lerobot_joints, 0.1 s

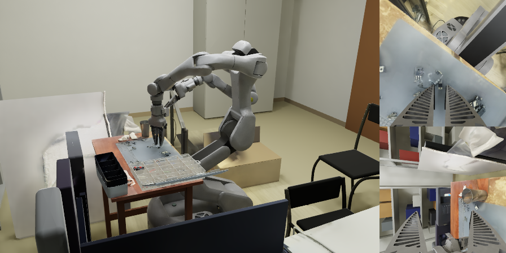R joints -128 17 10 -168 96 -20 -56, 431 -244 241, 93 1 -38, -38 -3 -93, 119. L joints -18 1 128 -73 -31 7 -59, 501 -48 31, 0 0 -100, -62 78 0, 24. Camera 949 1755 809, -32 -88 -34, -94 34 0
{"right_j1.pos": -127.6, "right_j2.pos": 16.8, "right_j3.pos": 10.2, "right_j4.pos": -167.7, "right_j5.pos": 95.8, "right_j6.pos": -20.0, "right_j7.pos": -55.9, "right_grip.pos": 99, "left_j1.pos": -18.0, "left_j2.pos": 0.6, "left_j3.pos": 128.4, "left_j4.pos": -72.8, "left_j5.pos": -31.0, "left_j6.pos": 7.4, "left_j7.pos": -58.6, "left_grip.pos": 20}

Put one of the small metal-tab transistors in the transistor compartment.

{"right_j1.pos": -127.6, "right_j2.pos": 16.8, "right_j3.pos": 10.2, "right_j4.pos": -167.7, "right_j5.pos": 95.8, "right_j6.pos": -20.0, "right_j7.pos": -55.9, "right_grip.pos": 99, "left_j1.pos": -17.0, "left_j2.pos": 0.4, "left_j3.pos": 128.7, "left_j4.pos": -72.3, "left_j5.pos": -30.7, "left_j6.pos": 7.4, "left_j7.pos": -57.9, "left_grip.pos": 20}
